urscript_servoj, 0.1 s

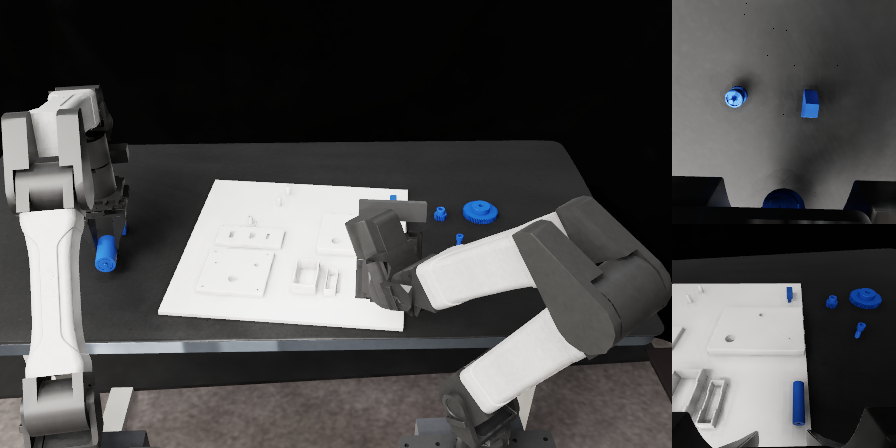R joints 36 62 18 10 36 23, 273 -159 61, 89 -9 -45, -10 -99 -1, 41. L joints 6 137 121 -75 0 -1, 415 296 37, -2 0 -100, 12 -99 -1, 29. Camera -542 -43 776, 81 -4 -59, -5 -100 0
servoj([0.6318, 1.0792, 0.3147, 0.1725, 0.6356, 0.3956]) # right
rq_move(114) # right
servoj([0.1084, 2.3973, 2.1059, -1.3009, -0.0042, -0.0138]) # left
rq_move(154) # left

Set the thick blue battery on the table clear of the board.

servoj([0.6191, 1.0535, 0.2809, 0.1559, 0.6572, 0.4215]) # right
rq_move(117) # right
servoj([0.1141, 2.4531, 2.1330, -1.3115, 0.0015, -0.0008]) # left
rq_move(255) # left
